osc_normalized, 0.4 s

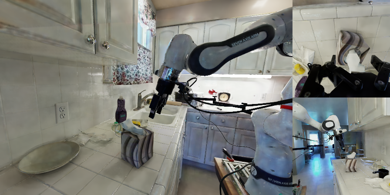R 507 53 219, 28 -2 -96, 21 98 4, 84. Camera 434 567 383, 22 -96 -16, -97 -22 3

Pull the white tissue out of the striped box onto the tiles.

[0.139, 0.069, 0.019, -0.031, -0.037, -0.029, -1.00]
